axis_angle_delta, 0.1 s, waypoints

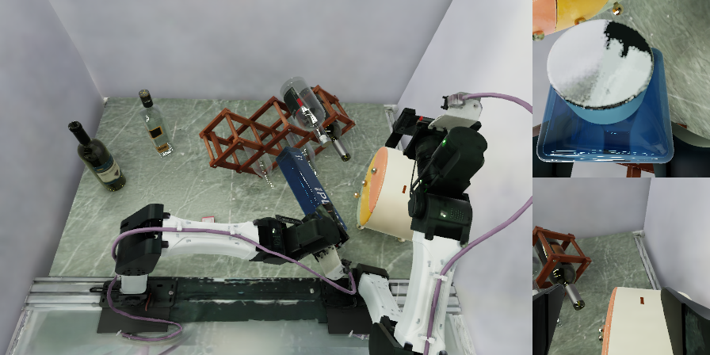R 262 -365 422, 97 -22 -11, -22 -98 -1, 87. L 159 -190 191, 52 -65 -56, -27 50 -83, 58. Camera -191 -10 947, 52 -4 -85, 0 -100 4

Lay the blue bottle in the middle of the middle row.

right position: -0.1 0.0 0.0; rotation: 0.61 0.79 0.02 0.7
left position: 3.6 -1.7 1.9; rotation: 0.32 -0.95 0.05 9.1; gripper: 1.8
